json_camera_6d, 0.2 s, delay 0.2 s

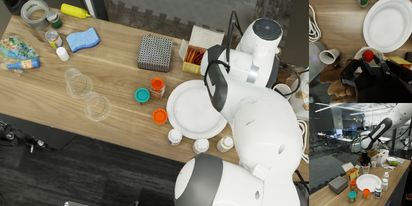R 266 -73 1066, 0 30 95, -97 -24 8, 36. Camera 1082, 0 -30 -96
{"arm": {"position": [0.266, -0.073, 1.066], "rotation": [-0.254, 0.923, -0.290, -0.967, -0.242, 0.078], "gripper": 0.036}}

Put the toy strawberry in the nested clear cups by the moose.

{"arm": {"position": [0.266, -0.073, 1.066], "rotation": [-0.257, 0.922, -0.290, -0.967, -0.245, 0.077], "gripper": 0.049}}
